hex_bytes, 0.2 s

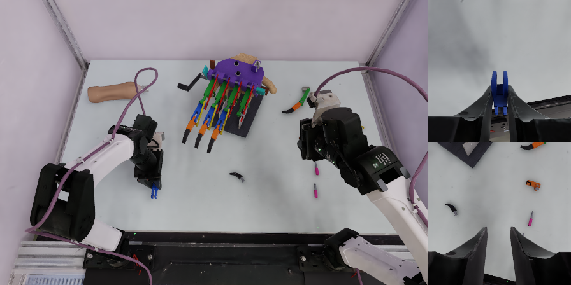R 228 702 414, -19 61 77, 97 0 24, 28. L -194 910 389, 17 98 7, 98 -17 -6, 15. Camera 958, -1 86 51, 100 1 0

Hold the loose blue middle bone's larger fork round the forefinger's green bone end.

7D25A97FE8777E1772AA07CA85E7C36C971553AFFF
